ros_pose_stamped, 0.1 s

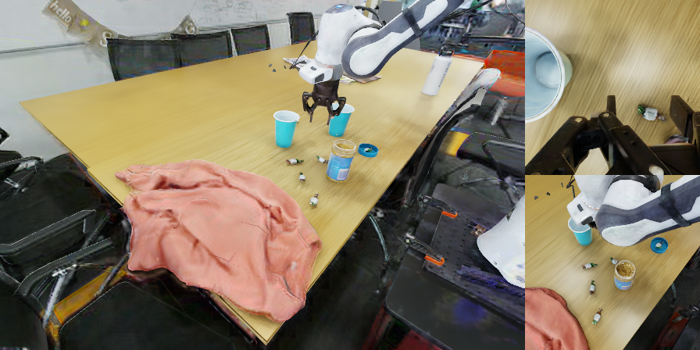R 597 -113 136, 7 -20 -98, -93 -36 1, 54. Camera 252 697 533, 46 -65 -60, -79 -61 5
pose: {position: {x: 0.5974, y: -0.1129, z: 0.1363}, orientation: {x: 0.821, y: -0.562, z: 0.086, w: 0.062}}
gripper: {position: 0.0543}

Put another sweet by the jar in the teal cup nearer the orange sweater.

pose: {position: {x: 0.5950, y: -0.0808, z: 0.1418}, orientation: {x: 0.818, y: -0.550, z: 0.146, w: 0.087}}
gripper: {position: 0.0540}
